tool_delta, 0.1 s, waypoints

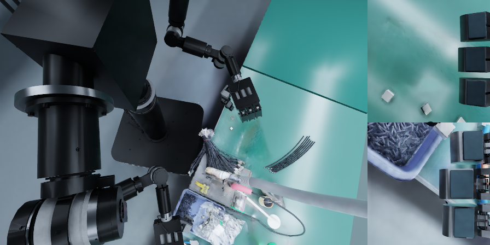R -9 879 -207, 6 97 23, 48 -23 84, 11, tips -110 -70 127, -93 -90 114, -65 -103 117, -43 -122 110. L 275 827 338, 19 97 14, 81 -7 -59, 36, tips -112 66 130, -104 107 130, -82 128 130, -58 145 122. Base. Camera 920, 0 95 32, 100 0 0

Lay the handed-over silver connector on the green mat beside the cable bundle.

R508516491499500501499t500500500i500500500m501501499r500501499 L506498495490509502501t500500500i500500500m500500500r500500500
